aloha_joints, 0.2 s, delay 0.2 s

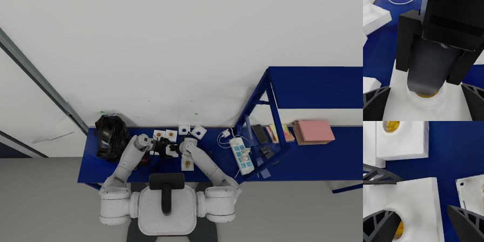R joints 105 65 -131 -97 107 38 -64, 387 -31 40, 25 32 -92, -12 -93 -36, 55. L joints 71 -69 -59 -77 12 10 -68, 390 -2 45, 1 -74 -67, -100 -1 0, 86. Camera -81 -33 1395, 46 -3 -89, -2 -100 2
[1.247, -1.202, -1.029, -1.342, 0.202, 0.178, -1.182, 0.95, 1.840, 1.138, -2.281, -1.691, 1.867, 0.671, -1.123, 0.61]

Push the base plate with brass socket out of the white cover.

[1.250, -1.198, -1.031, -1.361, 0.199, 0.186, -1.187, 0.50, 1.853, 1.125, -2.311, -1.674, 1.867, 0.650, -1.099, 0.61]
